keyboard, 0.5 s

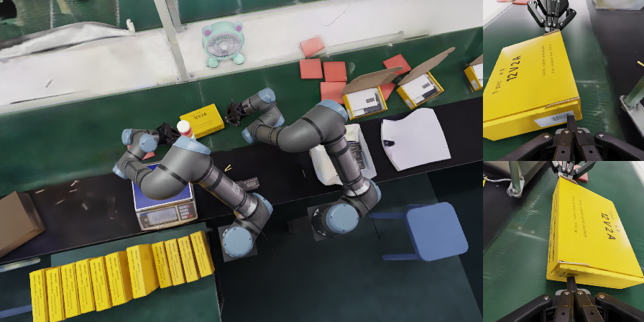R -77 1434 597, -71 69 -13, -39 -22 89, 0. L -286 1429 495, 74 64 21, 27 0 -96, 0. Camera 1485, 1 97 25, 100 -1 0

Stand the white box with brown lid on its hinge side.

R> a7 r24 s5 k13 e2 l5 L> a10 r24 w2 e2
